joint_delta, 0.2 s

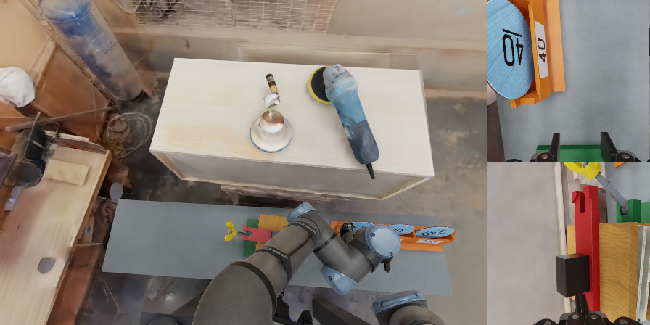R joints 21 -105 -143 -59 39 -136, 236 7 923, 86 -8 -51, -50 5 -86, 0. L joints -138 -129 -102 -40 90 -314, 310 -215 831, 0 1 -100, -100 7 0, 41. Camera 252 84 1770, 35 5 -94, 6 -100 -3

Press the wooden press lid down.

R460486499539479464501 L501500500500500500501
